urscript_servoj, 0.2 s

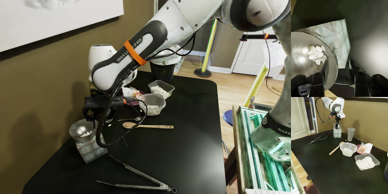R joints 13 43 4 -88 16 140 50, 706 241 169, 8 26 -96, -71 -66 -24, 40. Camera 328 551 645, 34 -73 -60, -92 -40 -3
servoj([0.2208, 0.7563, 0.0692, -1.5422, 0.2759, 2.4448, 0.8650])
rq_move(140)

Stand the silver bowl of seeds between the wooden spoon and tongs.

servoj([0.2241, 0.7646, 0.0736, -1.5425, 0.2772, 2.4742, 0.8578])
rq_move(141)
